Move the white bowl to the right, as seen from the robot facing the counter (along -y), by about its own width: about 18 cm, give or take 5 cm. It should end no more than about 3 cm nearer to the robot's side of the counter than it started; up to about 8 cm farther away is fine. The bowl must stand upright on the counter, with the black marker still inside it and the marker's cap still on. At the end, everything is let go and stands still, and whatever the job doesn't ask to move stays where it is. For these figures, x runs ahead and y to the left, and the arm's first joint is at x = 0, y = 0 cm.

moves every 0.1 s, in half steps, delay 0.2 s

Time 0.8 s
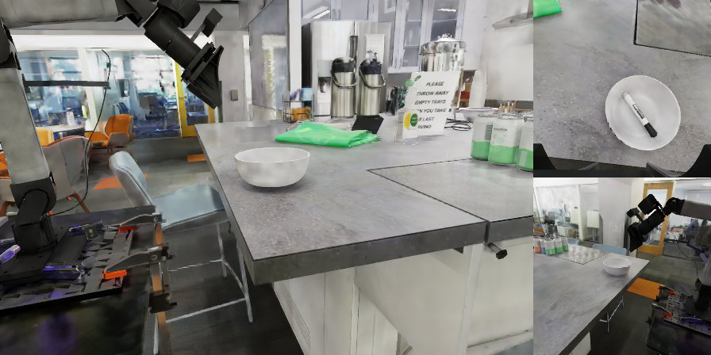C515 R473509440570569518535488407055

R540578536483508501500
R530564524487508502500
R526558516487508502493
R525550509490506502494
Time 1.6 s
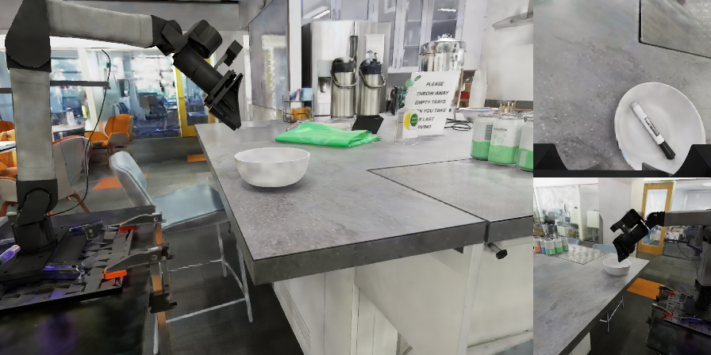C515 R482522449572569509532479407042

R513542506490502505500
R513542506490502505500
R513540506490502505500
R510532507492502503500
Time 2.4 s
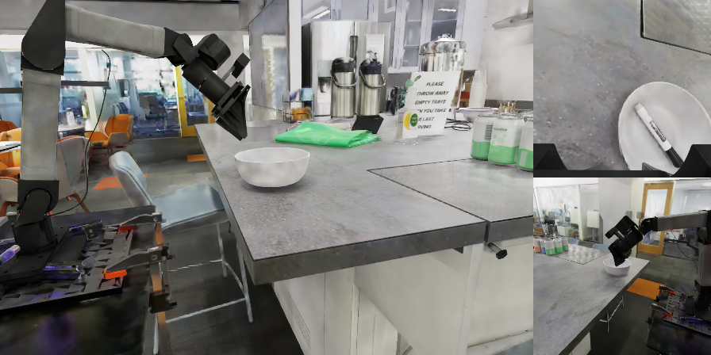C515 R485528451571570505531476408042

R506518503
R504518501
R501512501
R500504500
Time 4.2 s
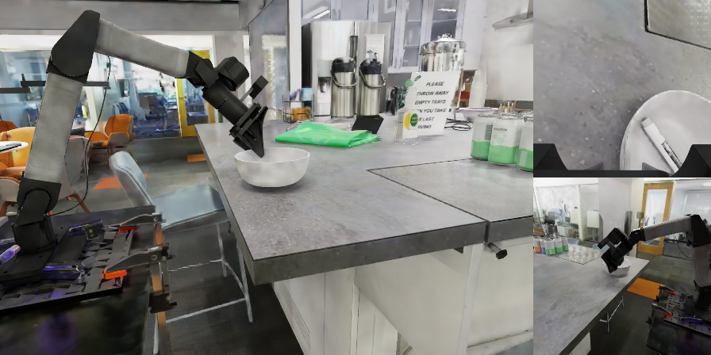C515 R495541452571571502530473408042

R520510499
R520512499
R520516499
R520518499
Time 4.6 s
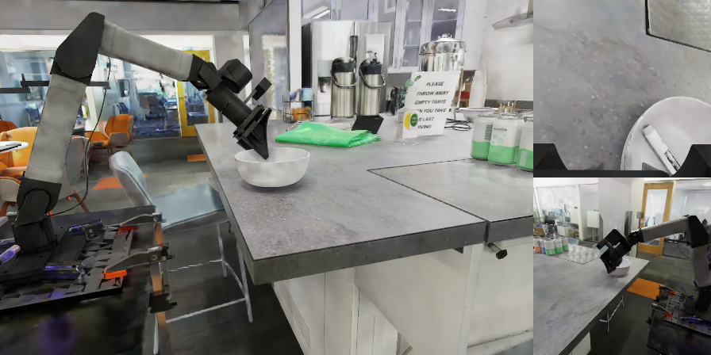C515 R497542453572570503530473408042

R517514496
R511508497
R508504497
R507502495
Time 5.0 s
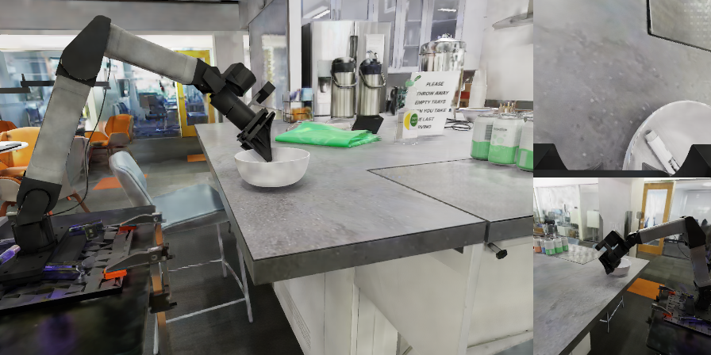C515 R499545453571570503530473408042

R506502497
R506504497
R506504497
R503504497
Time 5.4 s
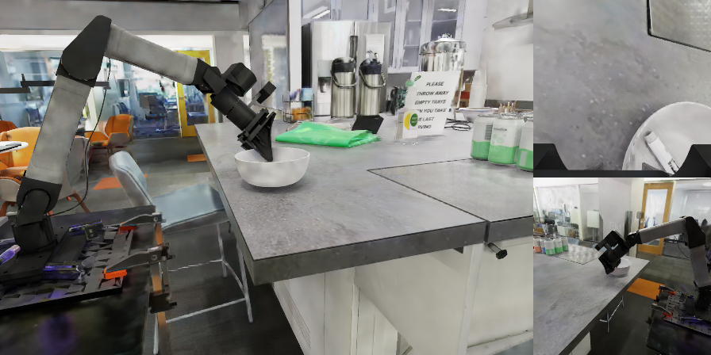C515 R500545453572570503530474408042

hold
hold
hold
hold
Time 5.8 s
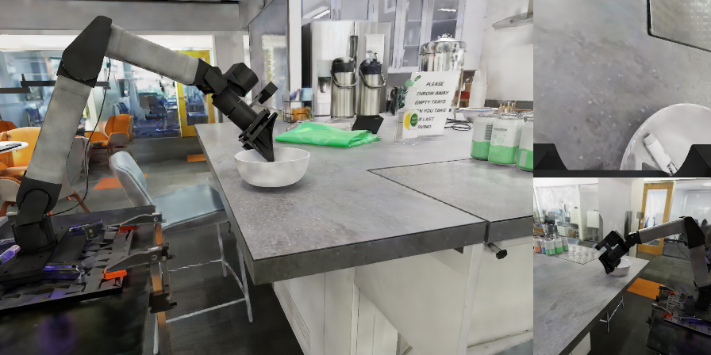C515 R500545452571570504531474408042

R499502499500500500460
R499500499500500500460
R499502499500500500471
R499502499499500501493
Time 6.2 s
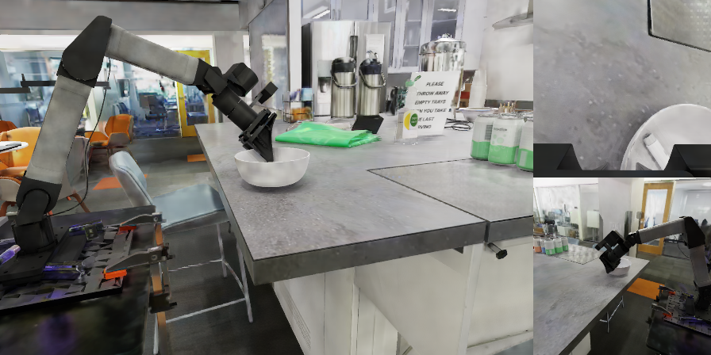C515 R500545453571570505531474408029

R499500499499500501495
R499500499499500501495
R499500499499500501495
R499488499
R499474499
R501458493
R502440489
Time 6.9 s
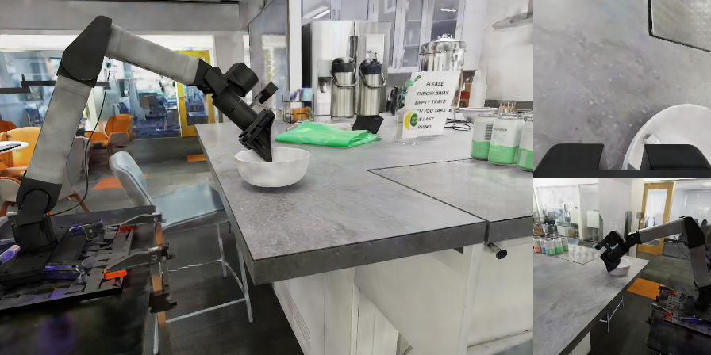C515 R500545453571570505531475408005

R505442488
R511446488500504492495
R511456491499504489495
R510460492499502489495
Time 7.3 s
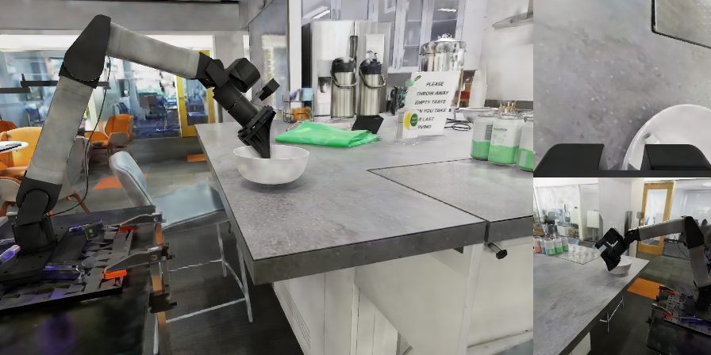C515 R499543452567574505534476409005

R511460494501502487495
R512460495501502487495
R511460497501502487495
R511460497501502487495
R511460497501502487495
R511462497502502489495
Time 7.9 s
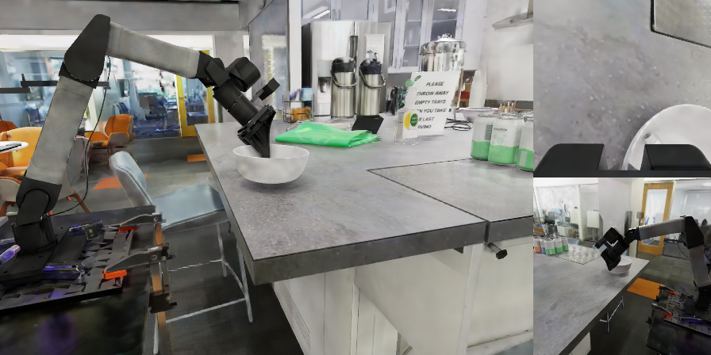C515 R499543452567574505534476409005

R510464498502502489495
R508470500502502491495
R507482501
R503496503
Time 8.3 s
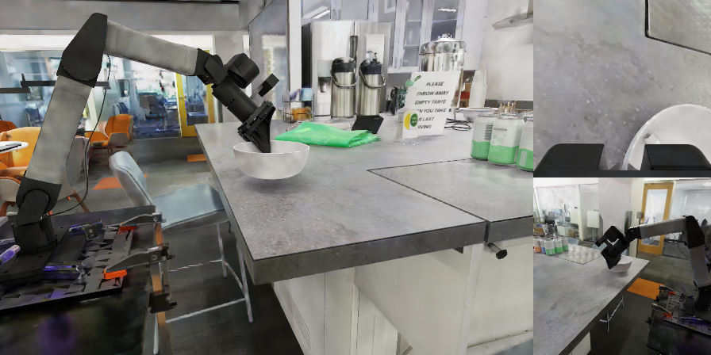C515 R500539451569572504532474409005

R499510501
R494514500
R494514500
R496514499
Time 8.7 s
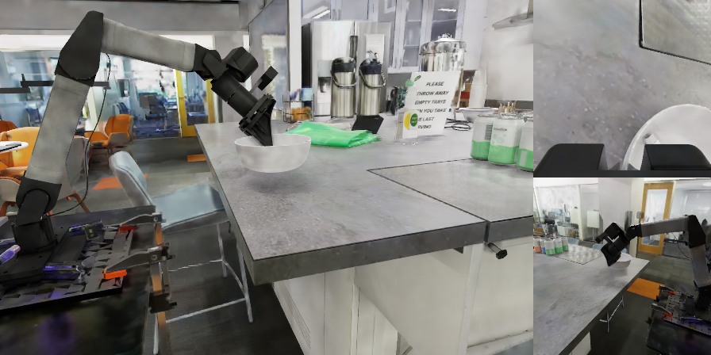C515 R501536451572569504530474408005

R494514500
R496514499
R496514499
R496512499
R496512499
R503510476
R510506453
R520500427
R528488415
R529474423504496496495
R529466432504492493495
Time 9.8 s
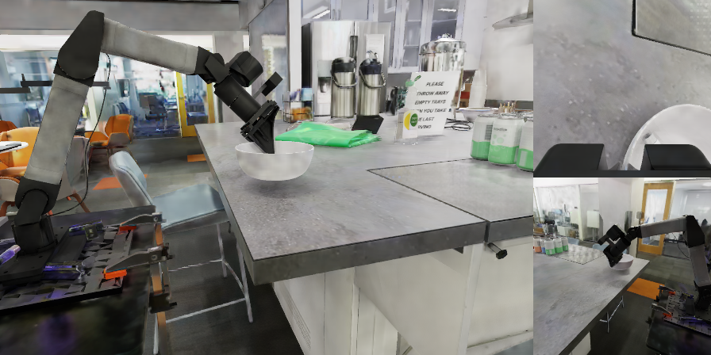C515 R503540443569573501530474408005

R530466440505490491495
R528470448505488491495
R528478442505490494495
R531484436505490494495
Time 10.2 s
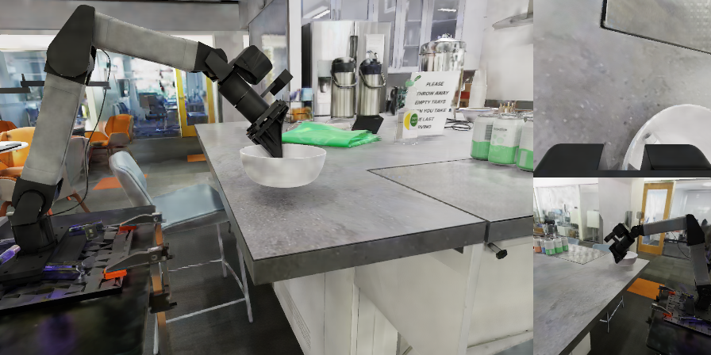C515 R507539429569573500528474408005

R530484440504490493495
R527496452504490493495
R524504465504490493495
R520508481505490491495
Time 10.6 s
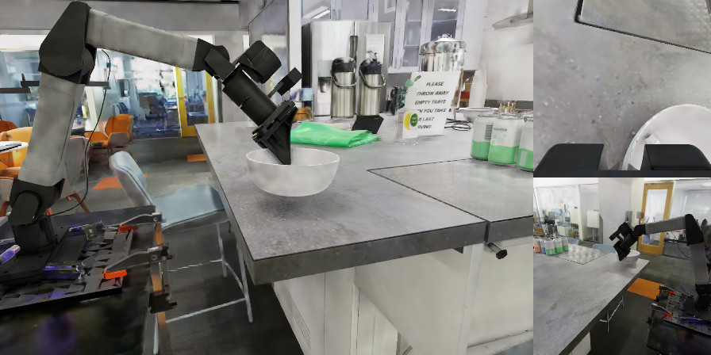C515 R510539416568573500528474408005

R521508489505490491495
R522504493505492491495
R524496495504492490495
R524496500504494490495
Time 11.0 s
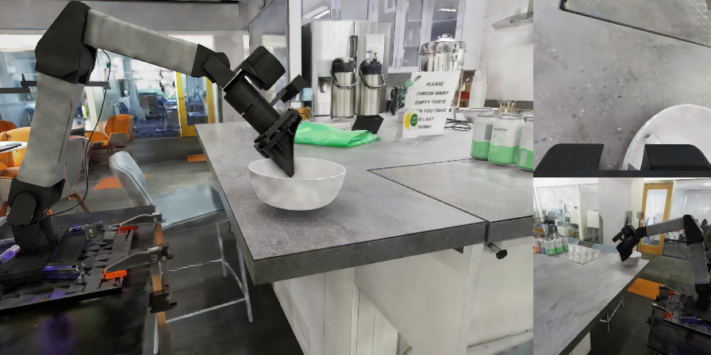C515 R511543411567574501530475408005

R520504505505494491495
R515512508504494493495
R513516509505494494495
R515516508504496496495
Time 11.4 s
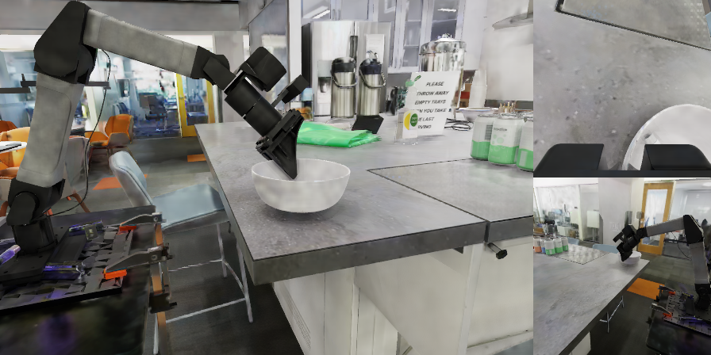C515 R512543409569572502530475408005

R516506509504496493496
R513506506504496496496
R512506508504496496496
R510506507503496497495
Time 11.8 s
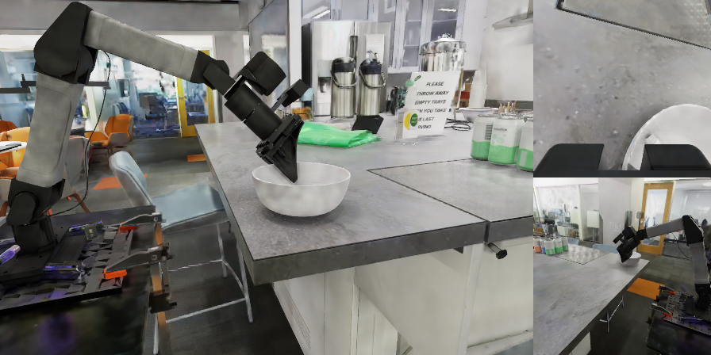C515 R513545409570572503530474408005

R510506507504496498495
R509506508
R507506507
R507506507
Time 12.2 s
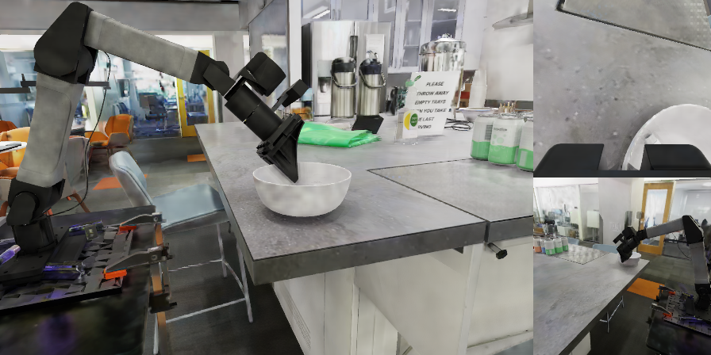C515 R513545409570571503530474408005

R506506503
R504508501
R503508500
R501508499
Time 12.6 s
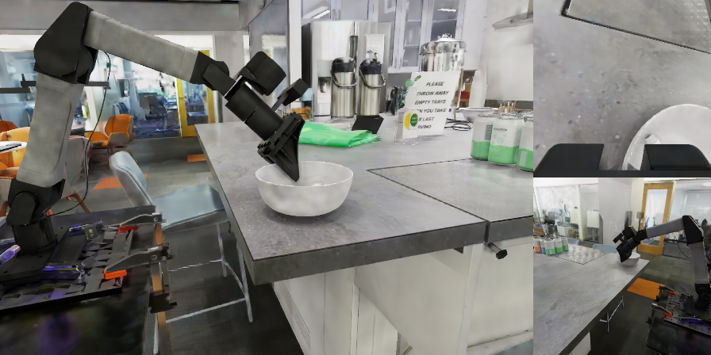C515 R514545410571570505531476408005

R500506500
R499506499
R497506500
R497506500
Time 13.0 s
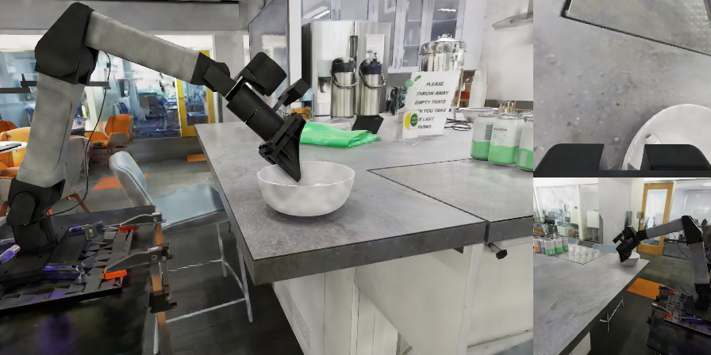C515 R514545410571570505531475408005

R497506500
R497506500
R497506500
R497504500
R497504500
R497504500
R497504500501502501538
R497504500501502501538
R497504500500500503533
R494506500500500503512
R494506500
R492506500
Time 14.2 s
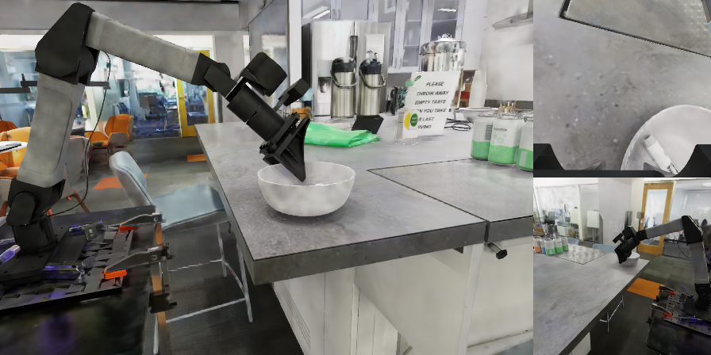C515 R515545410572570505531475408045

R493504502
R494504500
R484490499
R476476500
R456452498
R440424497
R419394497500500497516
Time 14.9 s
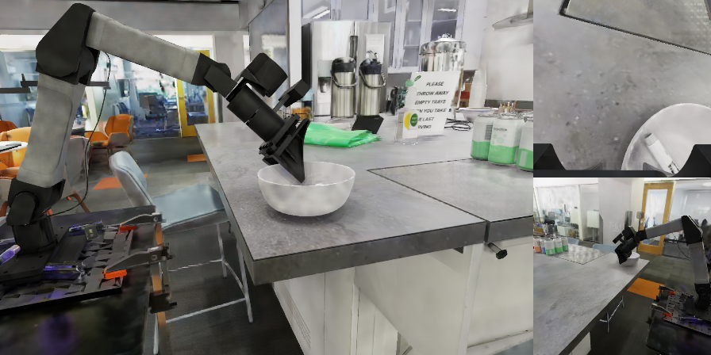C515 R515545410571570505531475408044

R404380496501500496516
R397392498501500499523
R395412497500500503512
R411446497499500507508
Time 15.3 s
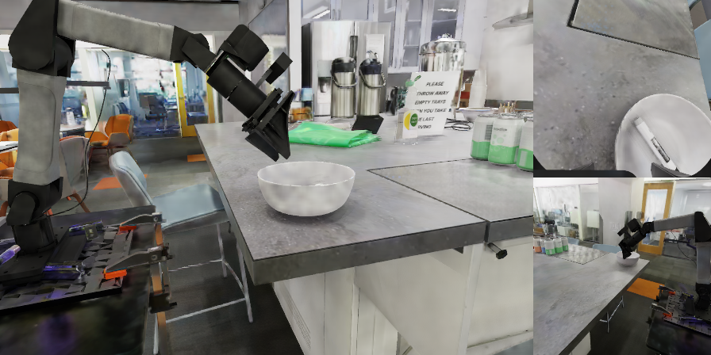C515 R505530408573569505530474408064

R424470501499500510500
R445492504499498510500
R461500505499498510500
R471500506500498506500
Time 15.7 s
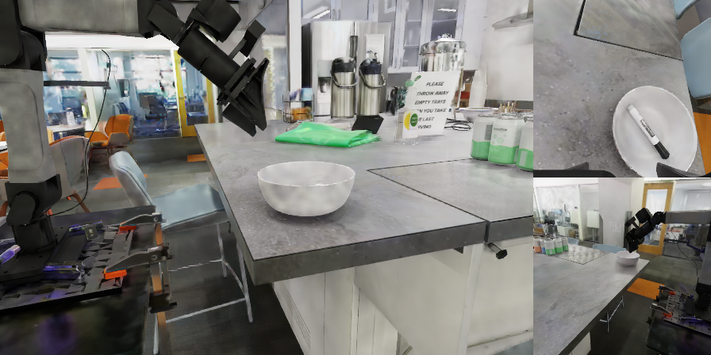C515 R495519407573568504529474408074

R478498507
R481494507
R482494508
R483494507
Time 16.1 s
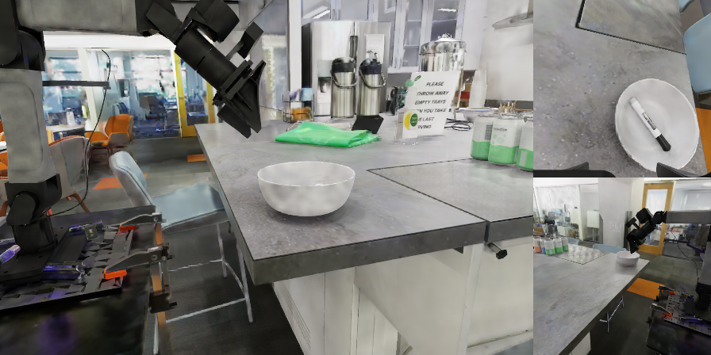C515 R493520407571570504530475408074

R489494506
R494496503
hold
hold
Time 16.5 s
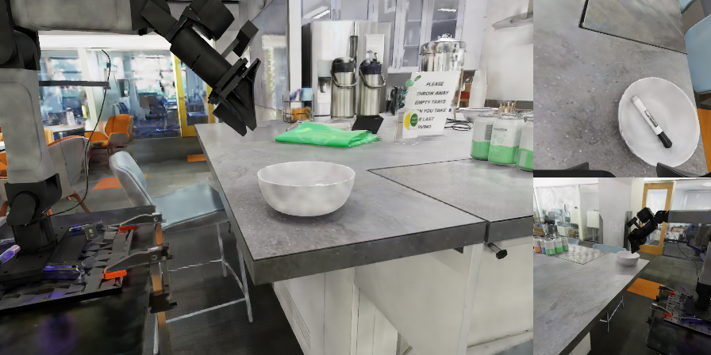C515 R491519408571570505530475408074

hold
hold
hold
hold
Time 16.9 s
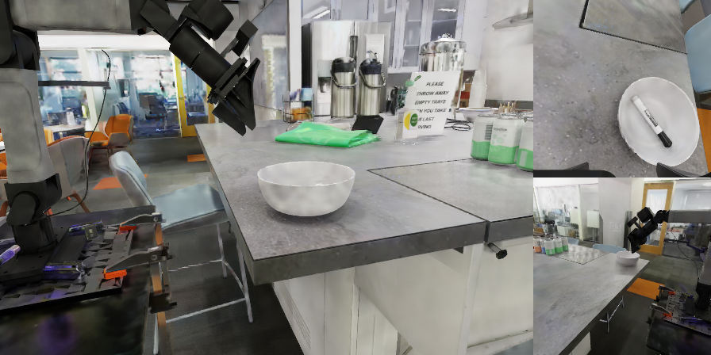C515 R491519408571570505530475408074

hold
hold
hold
hold
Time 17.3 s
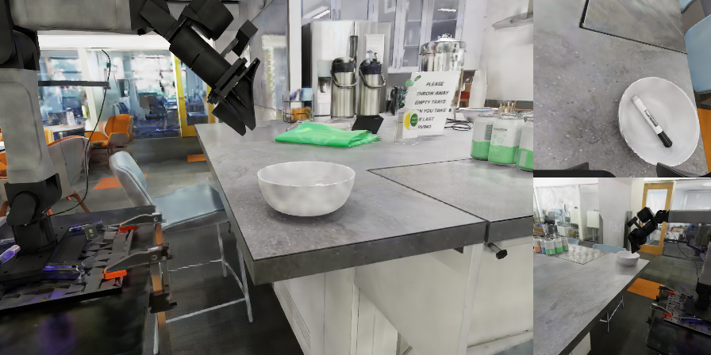C515 R491519408571570505530475408074

hold
hold
hold
hold
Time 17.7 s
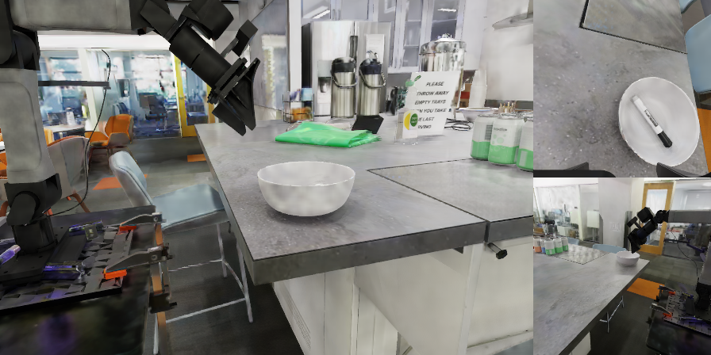C515 R491519408571570505531475408074

done
